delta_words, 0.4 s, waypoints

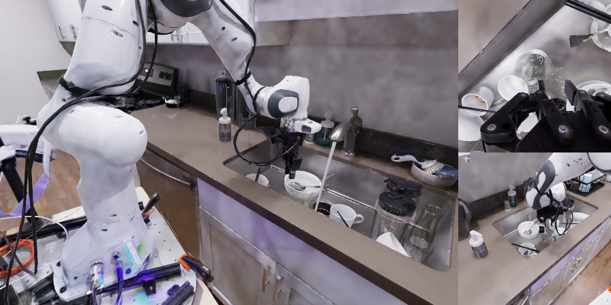R 224 454 699, 2 99 -14, -11 14 98, 36. Camera 468, 0 46 89, 100 1 0

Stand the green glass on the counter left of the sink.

R right 1 down 104 near 3 tipaway 0 close 1
